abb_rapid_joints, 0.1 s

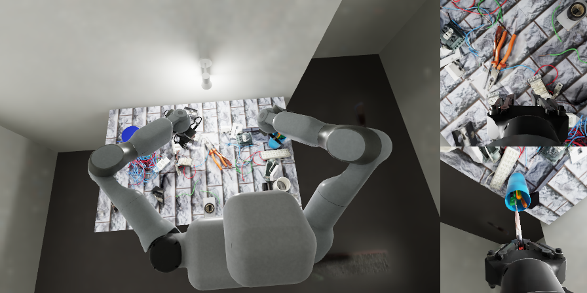R joints 78 71 -130 106 21 -26 -55, 532 -318 318, 34 -51 -79, 81 58 -3, 11. L joints 139 54 -85 -86 -15 2 63, 489 185 166, -6 -7 -100, -77 64 1, 38. Camera 53 41 1354, 33 -1 -94, -7 -100 -1
T_ROB_R: MoveAbsJ [77.7,70.5,-129.8,105.9,20.8,-25.6,-55.2], vmax, fine, tool0;
T_ROB_R: g_MoveTo 10.6;
T_ROB_L: MoveAbsJ [139.4,53.6,-85.5,-86.4,-15.3,1.7,63.4], vmax, fine, tool0;
T_ROB_L: g_MoveTo 38.2;

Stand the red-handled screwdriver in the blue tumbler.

T_ROB_R: MoveAbsJ [72.0,70.8,-130.1,106.0,20.3,-29.2,-51.9], vmax, fine, tool0;
T_ROB_R: g_MoveTo 0.0;
T_ROB_L: g_MoveTo 38.6;
